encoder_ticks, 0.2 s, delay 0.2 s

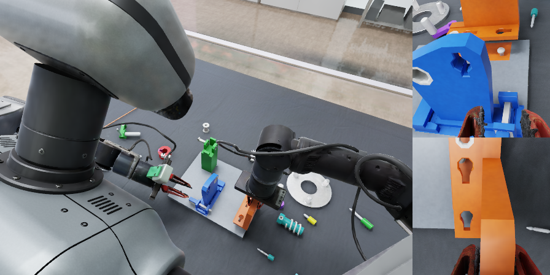R joints 29 141 -42 -14 -92 99, 299 -166 129, 0 1 -100, 0 -100 -1, 14. L joints 7 132 -43 84 25 -23, 259 16 98, 24 -90 -36, -96 -17 -22, 20. Camera 4 -197 696, 57 33 -76, 50 -87 0
2378,3650,1568,1887,1001,3177,14,2133,3546,1553,3002,2327,1791,20

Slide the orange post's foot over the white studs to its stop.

2501,3455,1729,1908,1061,3169,0,2133,3546,1553,3002,2327,1791,19
